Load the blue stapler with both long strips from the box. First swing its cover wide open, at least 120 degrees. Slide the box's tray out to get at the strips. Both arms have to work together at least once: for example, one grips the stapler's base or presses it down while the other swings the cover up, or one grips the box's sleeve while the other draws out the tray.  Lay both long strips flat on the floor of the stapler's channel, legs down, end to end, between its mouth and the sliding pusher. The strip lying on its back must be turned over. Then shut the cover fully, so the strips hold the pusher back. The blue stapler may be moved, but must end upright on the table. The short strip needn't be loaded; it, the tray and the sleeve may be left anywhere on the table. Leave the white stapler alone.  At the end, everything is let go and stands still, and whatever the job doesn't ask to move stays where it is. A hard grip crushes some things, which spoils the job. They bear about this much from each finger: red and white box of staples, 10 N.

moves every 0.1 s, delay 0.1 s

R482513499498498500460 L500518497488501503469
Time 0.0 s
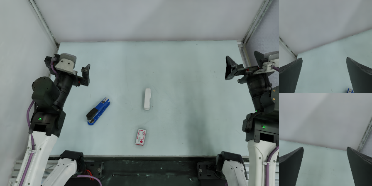C559 R579633363484475596599491514087 L438647371521494598595526481087

R464527497496496500460 L499535493476502506469
R443544496493493499460 L499556488461503511477
R436556496490495498472 L498565483452504513500
R439558497490499497477 L497573478447505515500
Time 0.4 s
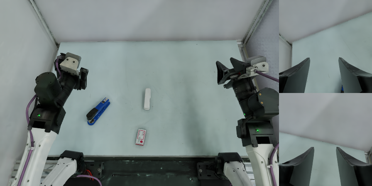C559 R564641362472480594596493527039 L438658370522518596593525474057

R443559499490502497489 L496581474443505516500
R447557502491504497500 L495583469441506516500
R447552504493504498500 L495580467441506516500
R444547503495503499500 L493573465443506516500
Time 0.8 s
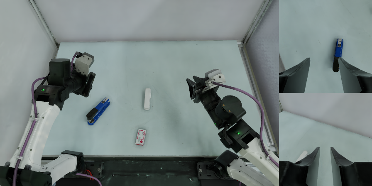C559 R539662359460496591591493540022 L437683366519570569589518457057

R440544501496501501500 L494569466445506515500
R436541500496500504500 L494560466457505512500
R433539499496498506500 L494551466469504509500
R431536498495497508500 L494535470485503506500
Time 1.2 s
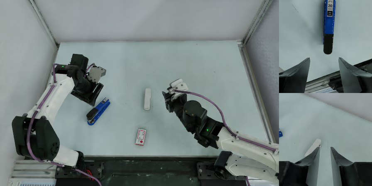C559 R517684358455511589588488546022 L435707359510597521586503448057

R427533498495496510500 L495530473492503504500
R424527498495495511500 L498519483497503502500
R420522499496495513500 L500506495
R426517498496495512500 L501496503504502500500
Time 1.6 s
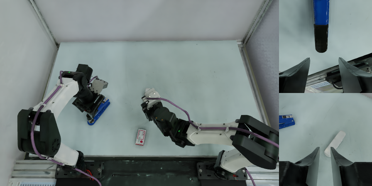C559 R496704357450523583584489554022 L434717350506600508585499447057

R433516498496495511500 L501494503504502500500
R446509497497496510500 L501495501502502500500
R455504497498496510500 L501495500
R469496496499497509500 L500497499
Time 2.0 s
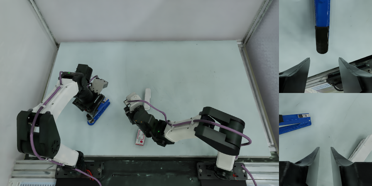C559 R479715356445527579581494558022 L434717351507599511584500446057

R479490497500498508500 L500498499
R486486497501499508500
R487485498501499507500
R488486498501499507500
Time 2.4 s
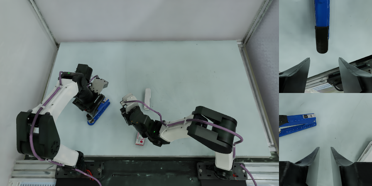C559 R475717356444527578581497559022 L434716351507599511584500446057

R489487497501499506500
R490489497501499505500
R494493498501499504500
R497496500
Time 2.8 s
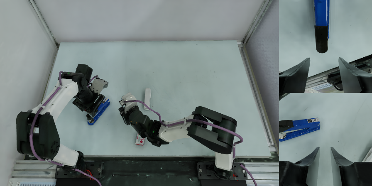C559 R472714356442524578580500560022 L434716351507599511584500446057

hold
hold
R501503500
R502503500 L500499502
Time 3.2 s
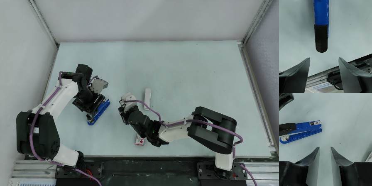C559 R472713356441522578580502560022 L434716350507599510584500446057

R502503500 L500499502
R502502500
R501502500
R501502500
R502502500
R502502500
R501501500
R501502500
R501502500
R501502500
R501501500
R501502500
R501502500 L499510502
R501502500 L499520504
L498532505
L498544504
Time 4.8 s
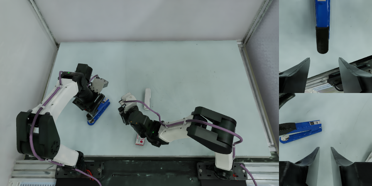C559 R472713355441522578580501560022 L434717352507599512584501446057

L499547501498501501500
L500543502
L500529503501501500494
L499520502501501500494
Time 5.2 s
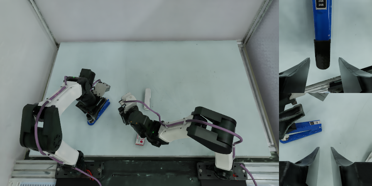C559 R472713355441522578580501560022 L434727353507599511584500445056

L499513499500500500489
L499512496499500500493
L499512493497500501495
L498512492497500501500
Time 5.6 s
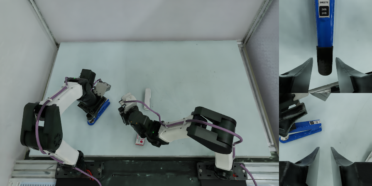C559 R472713355441522578580501560022 L435728355507599514583502445045

L498510492497500501500
L498507495
L499503499499500500494
L500501501500500500494
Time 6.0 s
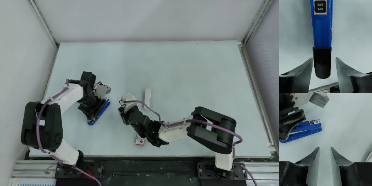C559 R472714355441522578580501560022 L434731353507599511583501445044

L500500500500500500489
L500499500500500500489
L500499500500500500489
L500499500500500500489
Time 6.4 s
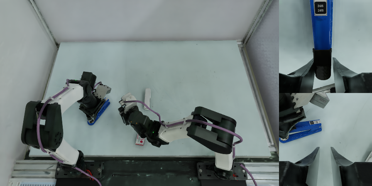C559 R472714355441522578580501560022 L434732353506599511583501445031

L500499500500500500489
L500499500500500500489
L500499500500500500494
L500499500500500500494
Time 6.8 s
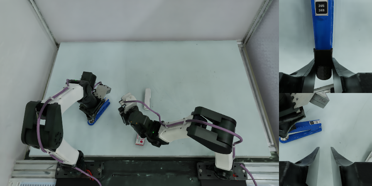C559 R472714355441522578580501560022 L434732353506599511583501445028

L503495502500495499494
L506491504500490499504
L511491510500479499500
L515491515500470499500
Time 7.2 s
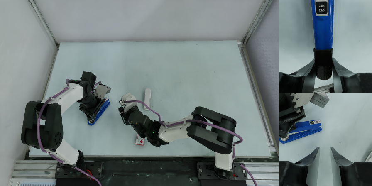C559 R472714355441522578580501560022 L434731353506599511585500448028

L519492521501463499500
L522493523502459499500
R485511497500498500500 L522494523502458499500
R470522494500495500500 L521495523502457499500
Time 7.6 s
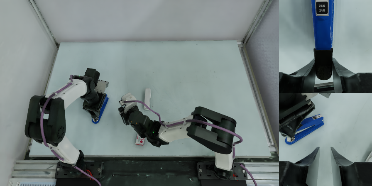C559 R472714355441523578580501560022 L439731356503599510597500475028

R455532491500494500500 L518498520502463499500
R444529488501492502500 L514501517502469500500
R447515488502494506500 L510500512502479500500
R454506491503496507500 L507499510502486500500
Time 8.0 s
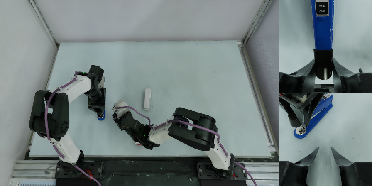C559 R463729354440529575577498563022 L443732361499599511600500506028

R470495495503498507500 L505499508502492500500
R480487498503499507500 L504498508502495500500
R487483500502500506500 L504498508502496500500
R489482500502500506500 L504498508502497500500
